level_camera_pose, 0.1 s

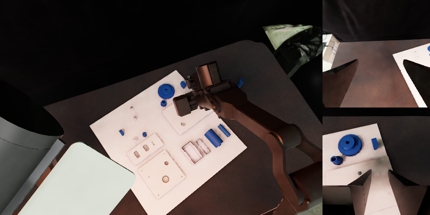R 115 726 370, -19 85 49, 93 0 37, 31. L -304 499 101, -24 67 70, 95 1 32, 86. Camera 778, 0 91 42, 100 1 0
R529681343481585549593500537031 L424625275476567570595501532086

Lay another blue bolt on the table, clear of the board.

R505682342472585544585500553032
